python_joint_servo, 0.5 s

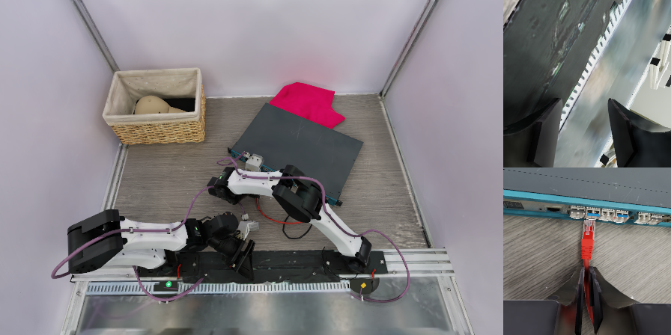R joints 63 137 104 -74 57 97, 290 -7 20, 67 -53 -53, -49 -84 22, 4. L joints -70 68 16 5 33 -51, -31 40 43, -33 -72 -61, -38 -49 79, 49. Camera -174 6 951, 50 2 -87, -1 -100 -3
right.servo_j([1.091, 2.394, 1.810, -1.296, 0.999, 1.685])
right.gripper.move(0.004)
left.servo_j([-1.230, 1.186, 0.281, 0.085, 0.584, -0.885])
left.gripper.move(0.049)

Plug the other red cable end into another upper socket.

right.servo_j([1.086, 2.389, 1.851, -1.401, 0.955, 1.732])
right.gripper.move(0.000)
left.servo_j([-1.153, 1.054, 0.370, -0.127, 0.620, -0.793])
left.gripper.move(0.050)
